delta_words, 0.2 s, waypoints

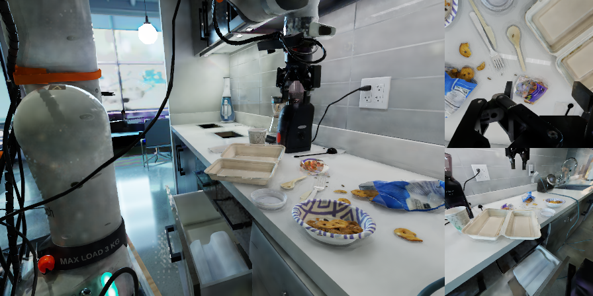R 215 40 701, -1 100 6, -48 -5 87, 76. Camera 290, -1 24 97, 100 4 0

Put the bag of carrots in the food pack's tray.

R right 18 down 30 away 18 tipaway 1 cw 8 tipleft 1 open 1
